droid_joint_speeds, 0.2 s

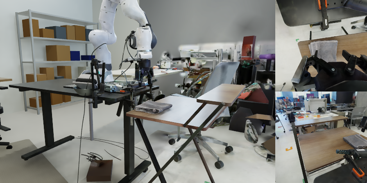R joints 3 17 -16 -142 18 157 -26, 454 -114 140, 0 6 -100, 7 100 6, 89. Camera 1121 -1170 320, -56 81 -17, 82 57 0

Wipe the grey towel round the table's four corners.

[-0.17, 0.36, 0.23, 0.13, 0.23, 0.23, -0.17, 0.00]
